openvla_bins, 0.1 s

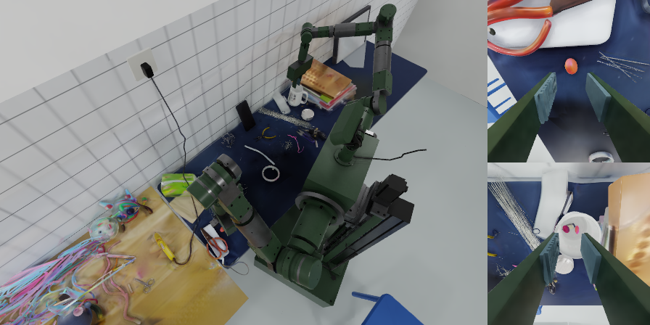R 300 -448 1471, 0 52 85, 72 -59 36, 27. L -87 272 1131, 1 53 84, -54 -71 45, 38. Camera 1162, 0 -53 -85

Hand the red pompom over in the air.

128 128 128 128 128 128 83 129 129 129 128 128 127 113
